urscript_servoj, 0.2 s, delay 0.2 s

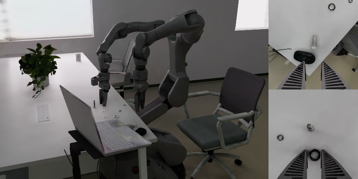R joints 8 -30 -119 -79 150 -45 -45, 525 -119 16, 8 2 -100, 22 -98 0, 41. L joints -57 58 155 -114 -80 62 -24, 414 343 152, 0 0 -100, -77 -64 0, 45. Camera 964 1745 817, -32 -88 -34, -94 34 0
servoj([0.1480, -0.5197, -2.0695, -1.3866, 2.6148, -0.7797, -0.7855]) # right
rq_move(168) # right
servoj([-1.0006, 1.0052, 2.7112, -1.9863, -1.3966, 1.0740, -0.4271]) # left
rq_move(158) # left

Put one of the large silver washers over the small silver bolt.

servoj([0.1517, -0.5237, -2.0699, -1.3929, 2.6169, -0.7794, -0.7901]) # right
rq_move(192) # right
rq_move(156) # left
